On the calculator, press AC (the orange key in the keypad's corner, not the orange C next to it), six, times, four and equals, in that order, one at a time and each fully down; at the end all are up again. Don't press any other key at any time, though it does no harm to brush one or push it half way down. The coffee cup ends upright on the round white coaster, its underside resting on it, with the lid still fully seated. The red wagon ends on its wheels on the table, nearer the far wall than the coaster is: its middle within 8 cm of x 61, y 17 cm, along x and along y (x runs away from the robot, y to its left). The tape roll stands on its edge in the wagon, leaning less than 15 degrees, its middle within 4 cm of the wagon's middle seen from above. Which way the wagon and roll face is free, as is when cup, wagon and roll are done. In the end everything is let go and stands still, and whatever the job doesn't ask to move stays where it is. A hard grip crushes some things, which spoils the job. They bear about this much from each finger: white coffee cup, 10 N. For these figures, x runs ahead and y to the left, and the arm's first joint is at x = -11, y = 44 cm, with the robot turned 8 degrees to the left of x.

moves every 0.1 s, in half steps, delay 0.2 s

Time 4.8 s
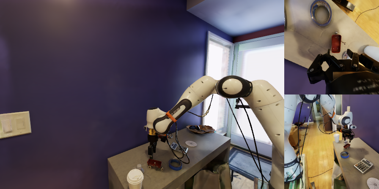C508 R519641441501600500464501407073e610515393

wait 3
R500512500
R500522500
R497544502
R496558505499502498500
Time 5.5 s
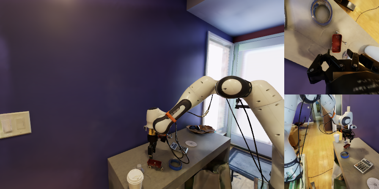C508 R519642442501600501465501407073e610516393

R496554505
R493550504
R493540504
R495532503
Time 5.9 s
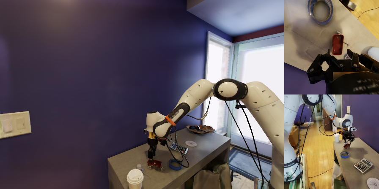C508 R519649442501600500465501406073e608519395

R497526502
R497520502
R497518499
R497518499
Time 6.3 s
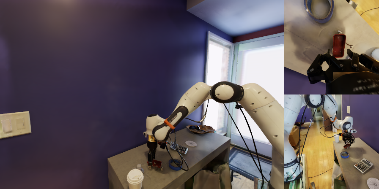C508 R518654442501600500465500406073e606522397

R497516499
R502508499
R505502497
R505498497
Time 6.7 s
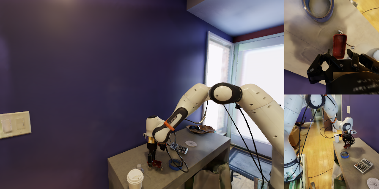C508 R518657442501600500465500406073e605523397

R505498497
R505498497
R505498497
R505498497
R505498497
R505498497500502500460
R505496497500502500460
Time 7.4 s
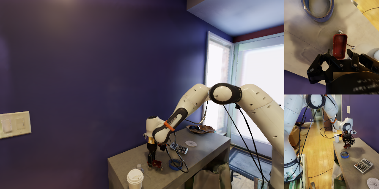C508 R518657442501600500465500406073e604524397

R505496497500502500460
R503496498500500500460
R503494498500500500460
R503494498500500500460
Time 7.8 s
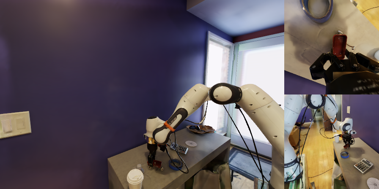C508 R518658442501600500464501407052e604524397

R503494501500500500460
R503494501500500500460
R500496500
hold
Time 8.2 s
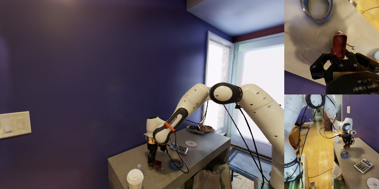C508 R519657442502600500464501407051e605523397

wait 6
R500486500
R500472500
R509436511500504500490
R519404521499510498490
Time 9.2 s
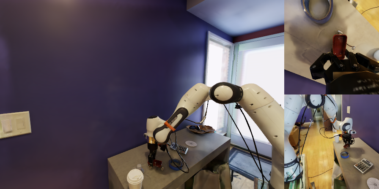C508 R519657442501600500464501407051e605523397

R540414541497520499490
R555436558497528499490
R565466566496532500490
R568490569495534499490
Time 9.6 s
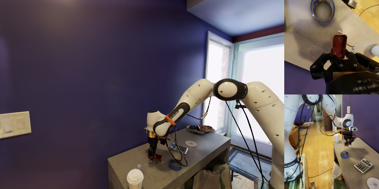C508 R519647445501600502461502408051e608519395

R567502567495536499490
R561502564493536500490
R558500563494536501490
R555498563494538501490
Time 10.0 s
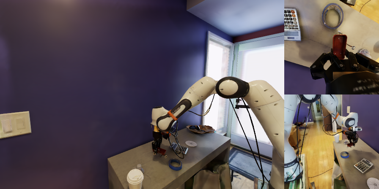C508 R531643459502600502444503417051e613516397

R550498561496536500490
R549496564496536500490
R547494568496538500490
R541494566495536503490
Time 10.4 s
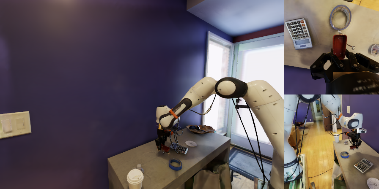C508 R541643470502600502430503428051e616516400

R543496570495536503490
R543500572494538501490
R541504569494536501490
R538506573494536501490
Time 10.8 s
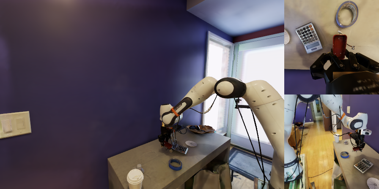C508 R550642480502600502419503442051e618516402

R537510575494538501490
R532512574494534501490
R533514576495536503490
R535514579495536503490
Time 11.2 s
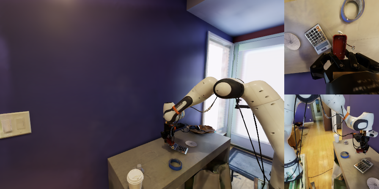C508 R559641490502600502409503458051e620517404

R533514576495534503490
R535514579494536501490
R536512581494536501490
R532514578495536503490
